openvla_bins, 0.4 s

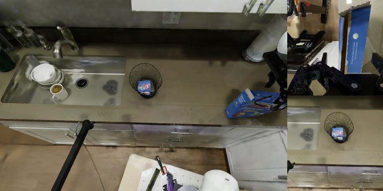R 543 -1 652, -1 66 75, 12 -74 66, 88. Camera 813, 0 -47 -88

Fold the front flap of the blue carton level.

128 130 131 128 128 128 255
